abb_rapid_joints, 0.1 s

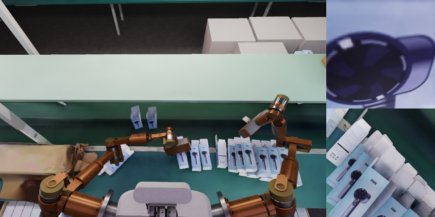R joints 151 -52 -86 -116 76 148 17, 398 -435 381, 28 0 -96, 60 -78 18, 84. L joints 27 105 -26 -72 -63 81 -94, 347 -97 93, -16 -29 -95, 16 -95 26, 57. Camera -95 -16 1311, 55 3 -83, 2 -100 -2
T_ROB_R: MoveAbsJ [151.1,-51.7,-85.9,-116.4,76.2,147.9,17.5], vmax, fine, tool0;
T_ROB_R: g_MoveTo 83.9;
T_ROB_L: MoveAbsJ [27.5,104.7,-26.3,-71.6,-63.2,80.9,-93.9], vmax, fine, tool0;
T_ROB_L: g_MoveTo 57.5;

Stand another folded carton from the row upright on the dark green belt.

T_ROB_L: MoveAbsJ [27.1,104.2,-25.1,-73.3,-60.9,81.1,-95.0], vmax, fine, tool0;
T_ROB_L: g_MoveTo 54.0;
